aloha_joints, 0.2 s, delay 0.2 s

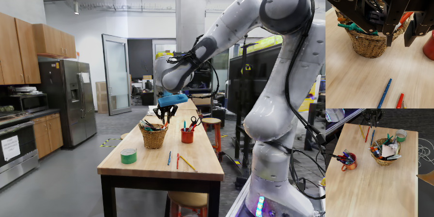R joints -12 -17 13 -142 -13 136 41, 482 -30 187, 15 -23 -96, -52 -84 12, 25. Camera -57 654 419, 62 -76 -18, -77 -63 -1
[-0.209, -0.289, 0.225, -2.481, -0.233, 2.368, 0.712, 0.28]

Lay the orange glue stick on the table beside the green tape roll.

[-0.213, 0.132, 0.127, -1.977, -0.219, 2.067, 0.107, 0.28]
